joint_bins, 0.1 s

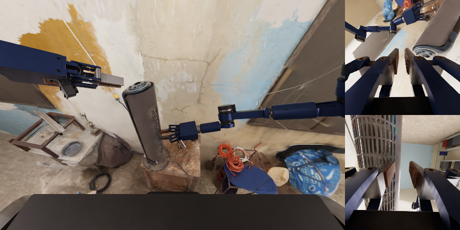R joints -20 56 -86 19 -30 -128, 374 61 362, -4 98 -21, -100 -4 -1, 28. L joints -49 -19 -138 53 -54 -45, 309 155 697, 47 -75 -47, 47 66 -59, 12. Torso joints 130. Base. Camera 21 2 858, 71 0 -71, 0 -100 0

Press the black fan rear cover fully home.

128 123 122 128 129 128 102 128 128 128 128 128 128 47 128 128 128 128
